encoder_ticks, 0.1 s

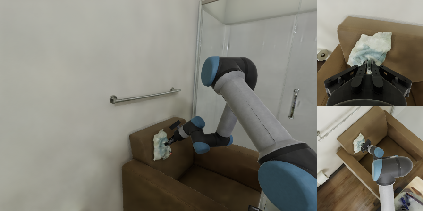R joints -217 -35 106 -201 -63 -35, 701 -227 -34, 73 1 -69, 10 -99 9, 10. Camera 150 542 448, 62 -75 -23, -77 -64 2
-426,1653,3250,-236,1331,1646,10

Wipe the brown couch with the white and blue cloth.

-432,1688,3246,-263,1345,1668,0
